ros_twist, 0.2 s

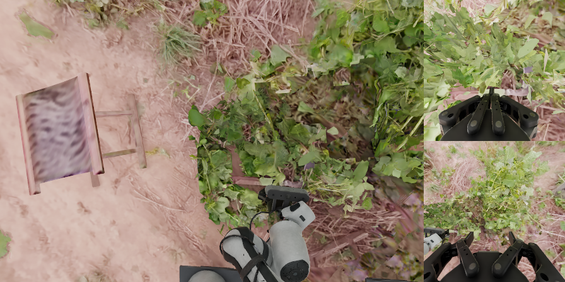R 348 -357 520, 47 -3 -88, 1 -100 4, 90. L 359 71 72, 46 6 -88, -12 -98 -13, 1. Camera 506 139 1033, 0 16 -99, 0 -99 -16

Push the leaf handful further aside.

right_twist: {linear: {x: 0.000, y: 0.000, z: 0.000}, angular: {x: 0.00, y: 0.00, z: 0.00}}
right_gripper: {position: 0.090}
left_twist: {linear: {x: -0.046, y: -0.035, z: -0.022}, angular: {x: 0.07, y: 0.38, z: -0.63}}
left_gripper: {position: 0.000}
